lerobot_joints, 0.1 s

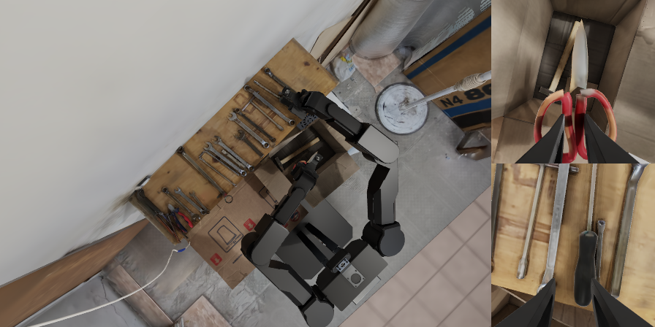R joints -108 35 98 -47 -100 4 81, 644 -323 367, 35 10 -93, 28 -96 1, 36. L joints 105 2 -96 81 105 2 -65, 409 -184 283, 7 -35 -94, -98 -18 -1, 20. Camera 582 17 1472, 2 -3 -100, -70 -71 0
{"right_j1.pos": -108.2, "right_j2.pos": 35.2, "right_j3.pos": 98.2, "right_j4.pos": -47.5, "right_j5.pos": -99.7, "right_j6.pos": 3.8, "right_j7.pos": 80.7, "right_grip.pos": 36, "left_j1.pos": 105.0, "left_j2.pos": 1.7, "left_j3.pos": -95.7, "left_j4.pos": 81.5, "left_j5.pos": 105.3, "left_j6.pos": 2.4, "left_j7.pos": -65.4, "left_grip.pos": 20}

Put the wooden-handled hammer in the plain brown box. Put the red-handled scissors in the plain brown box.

{"right_j1.pos": -107.4, "right_j2.pos": 31.1, "right_j3.pos": 98.9, "right_j4.pos": -37.1, "right_j5.pos": -99.4, "right_j6.pos": 5.5, "right_j7.pos": 81.5, "right_grip.pos": 38, "left_j1.pos": 99.1, "left_j2.pos": 6.2, "left_j3.pos": -99.2, "left_j4.pos": 76.2, "left_j5.pos": 101.2, "left_j6.pos": -3.2, "left_j7.pos": -62.2, "left_grip.pos": 0}
